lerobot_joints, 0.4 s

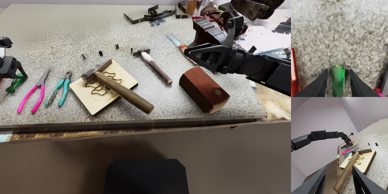R joints -48 52 72 -92 -101 50 10, 498 -106 184, 8 99 14, 83 1 -56, 45. L joints 81 -70 -111 75 95 2 -49, 550 518 17, 21 0 -98, -4 -100 -1, 39. Torso joints 20. Base. Camera 215 29 431, 50 -2 -86, -1 -100 2
{"right_j1.pos": -48.4, "right_j2.pos": 52.3, "right_j3.pos": 71.6, "right_j4.pos": -92.2, "right_j5.pos": -100.8, "right_j6.pos": 50.4, "right_j7.pos": 10.0, "right_grip.pos": 45, "left_j1.pos": 81.2, "left_j2.pos": -69.7, "left_j3.pos": -110.5, "left_j4.pos": 75.0, "left_j5.pos": 95.5, "left_j6.pos": 2.0, "left_j7.pos": -49.0, "left_grip.pos": 39, "t1.pos": 20.0, "forward.pos": 0.0, "left.pos": 0.0, "turn_left.pos": 0.0}

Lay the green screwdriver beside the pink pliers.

{"right_j1.pos": -48.4, "right_j2.pos": 52.3, "right_j3.pos": 71.6, "right_j4.pos": -92.2, "right_j5.pos": -100.8, "right_j6.pos": 50.4, "right_j7.pos": 10.0, "right_grip.pos": 47, "left_j1.pos": 85.6, "left_j2.pos": -73.0, "left_j3.pos": -110.3, "left_j4.pos": 80.2, "left_j5.pos": 94.0, "left_j6.pos": 3.5, "left_j7.pos": -54.0, "left_grip.pos": 40, "t1.pos": 20.0, "forward.pos": 0.0, "left.pos": 0.0, "turn_left.pos": 0.0}
